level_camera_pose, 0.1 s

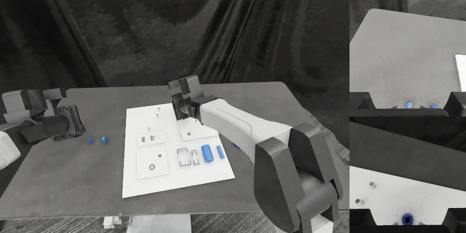R 19 509 403, -29 68 67, 92 0 40, 35. L -357 449 280, -16 70 69, 97 0 23, 38. Camera 544, -2 79 61, 100 2 0
R505627351471568567592500540035 L411612320484570569597500523038

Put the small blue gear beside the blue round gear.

R504628352471567568592500540035
